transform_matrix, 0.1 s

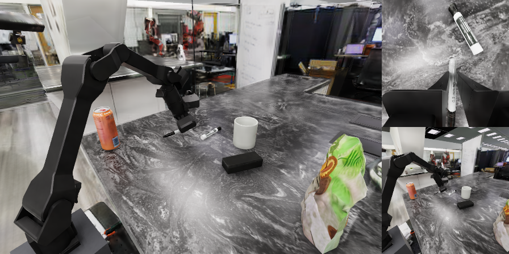R 508 93 52, 45 -4 -89, -50 -84 -21, 8. Camera 10 -374 388, 66 60 -45, 66 -75 -4
matrix: 0.742 -0.499 0.448 0.508 -0.541 -0.840 -0.041 0.093 0.397 -0.212 -0.893 0.052; gripper: 0.008

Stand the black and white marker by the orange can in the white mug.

matrix: 0.721 -0.470 0.509 0.498 -0.510 -0.858 -0.070 0.091 0.469 -0.209 -0.858 0.063; gripper: 0.000
